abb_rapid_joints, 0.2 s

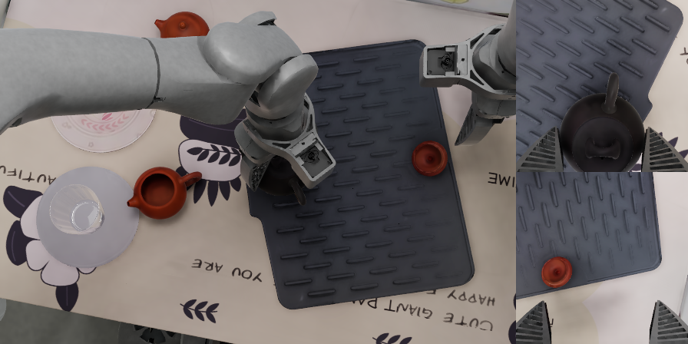R joints 30 -45 -119 -91 19 -33 58, 451 -243 127, 14 -2 -99, 98 14 14, 119. L joints -30 14 128 -87 -31 15 -52, 328 -1 63, -6 -7 -100, -74 68 -1, 98. Base. Camera 91 -9 1035, 22 4 -98, 17 -98 0
T_ROB_R: MoveAbsJ [29.9,-44.8,-118.6,-91.1,19.0,-33.5,57.8], vmax, fine, tool0;
T_ROB_R: g_MoveTo 119.0;
T_ROB_L: MoveAbsJ [-30.1,14.1,128.2,-87.1,-31.4,15.4,-51.8], vmax, fine, tool0;
T_ROB_L: g_MoveTo 98.1;
Set_base [0.0,0.0,0.0];

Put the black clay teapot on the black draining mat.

T_ROB_L: MoveAbsJ [-30.1,10.7,128.0,-87.0,-28.5,11.4,-52.9], vmax, fine, tool0;
T_ROB_L: g_MoveTo 93.2;
Set_base [-0.2,-0.1,0.0];
